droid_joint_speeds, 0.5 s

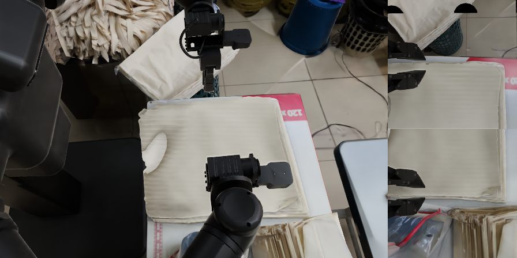R joints -86 -51 90 -98 -166 41 -78, 431 -189 125, 0 0 -100, 1 -100 0, 23. L joints -76 55 -78 -103 167 40 88, 424 187 124, 0 0 -100, 2 -100 0, 24. Camera 348 -342 886, 3 44 -90, 100 -7 0

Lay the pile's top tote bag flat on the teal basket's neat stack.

[0.08, 0.02, 0.10, 0.08, 0.20, 0.01, 0.21, 0.80, -0.06, -0.01, -0.27, 0.08, -0.21, 0.00, -0.30, 0.79]
